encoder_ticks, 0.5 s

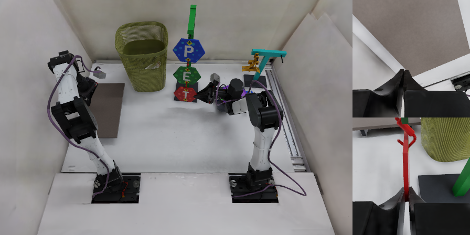R joints 10 122 58 67 -70 2, 418 -64 114, 17 99 1, 99 -17 0, 6. L joints 22 112 110 -83 9 52, 340 448 165, 13 -11 -99, -50 -86 3, 0. Camera -190 44 943, 50 -1 -87, -1 -100 0
2165,3438,2711,2811,1252,2074,6,2303,3325,3305,1107,2150,2645,0

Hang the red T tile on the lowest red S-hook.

2162,3438,2714,2810,1243,2075,22,2303,3325,3305,1107,2150,2645,0
